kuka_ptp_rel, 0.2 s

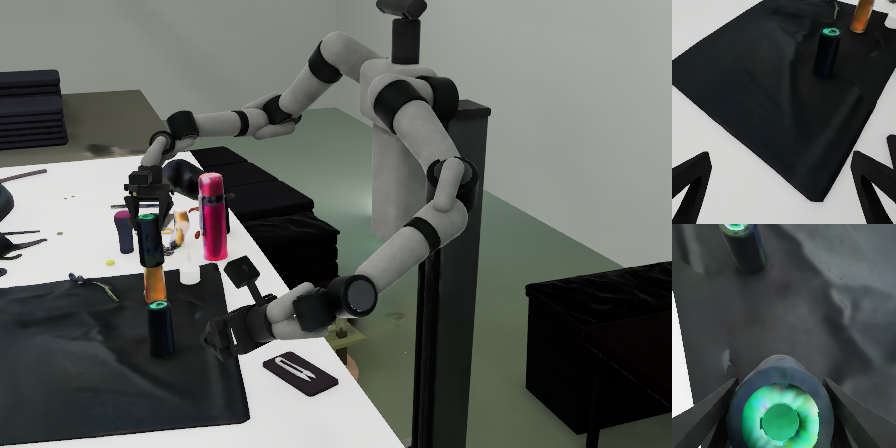R joints -29 40 -25 -102 -5 43 -68, 582 -150 223, 17 47 -86, 94 -33 0, 52. L joints -8 66 -9 -74 44 -16 -73, 518 393 219, 45 -78 -43, -87 -50 0, 89. Torso joints 700. Base. Camera 730 1531 824, -31 -89 -34, -94 33 0

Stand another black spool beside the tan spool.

R: PTP_REL {A1 0.55, A2 -4.46, A3 -2.06, A4 8.48, A5 -4.39, A6 -10.02, A7 -0.98}
R: GRIP(29.1)
L: GRIP(90.0)
